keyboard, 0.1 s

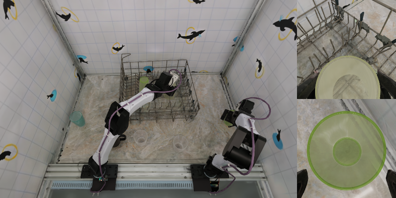R 505 884 453, 26 88 41, 84 0 -54, 96. L 135 795 654, 48 61 63, 76 7 -65, 64. Camera 971, -1 82 57, 100 2 0

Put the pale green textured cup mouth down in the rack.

R> d1 f1 w2 L> f2 x5
